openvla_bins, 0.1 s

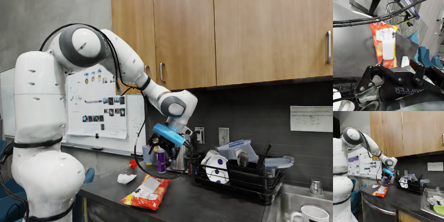R -43 227 881, -44 88 18, -84 -48 25, 89. Camera 429, -4 -100 -3

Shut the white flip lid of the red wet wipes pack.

128 128 128 128 128 128 253
